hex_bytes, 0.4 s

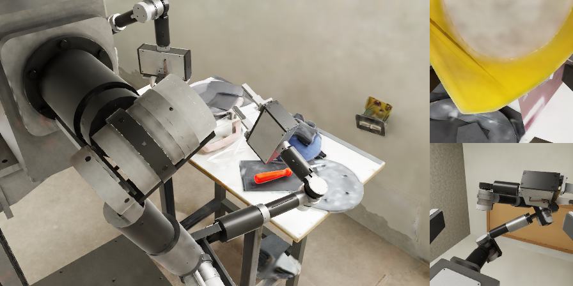R 69 558 886, -58 -37 72, -23 93 30, 82. L -151 674 1091, 0 100 -1, -95 0 30, 82. Camera 795, 0 62 78, 100 0 0

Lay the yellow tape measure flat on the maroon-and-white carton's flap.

8008008008008008000008568155D07AB83E7FA000
